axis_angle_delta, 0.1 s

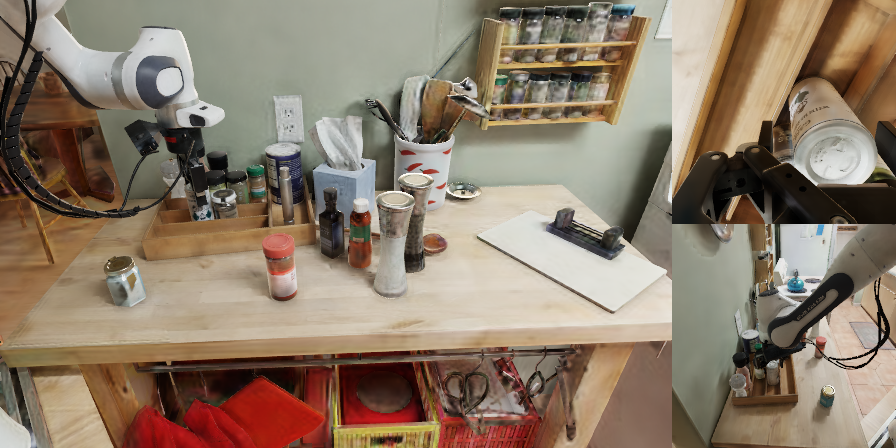R 470 277 94, 0 0 -100, 17 99 0, 75. Camera 165 -562 510, 56 66 -51, 75 -66 -3

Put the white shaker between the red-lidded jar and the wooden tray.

position: 0.1 0.1 -0.1; rotation: -0.84 -0.07 0.54 0.1; gripper: 3.4
